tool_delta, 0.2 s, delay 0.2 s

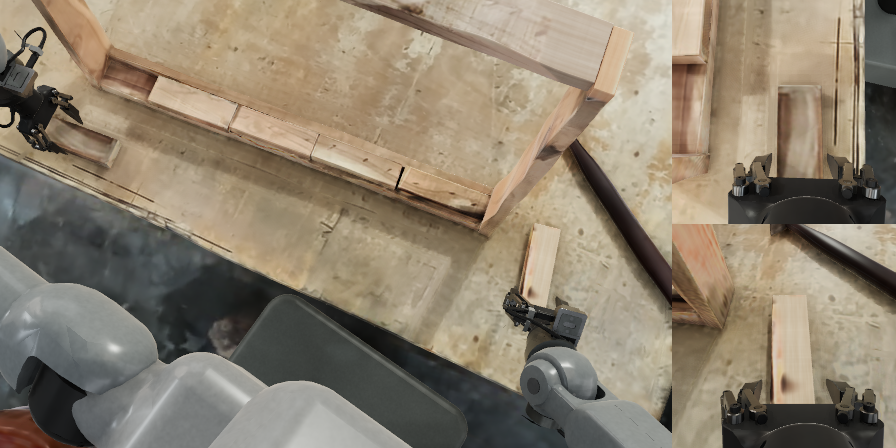R 346 1289 202, 13 84 53, 97 1 -25, 74. L -483 1288 492, 23 97 -10, -36 -1 -93, 64. Camera 1310, 0 97 25, 100 0 0

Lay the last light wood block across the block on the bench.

R499497504499500500429 L501502485500500500506
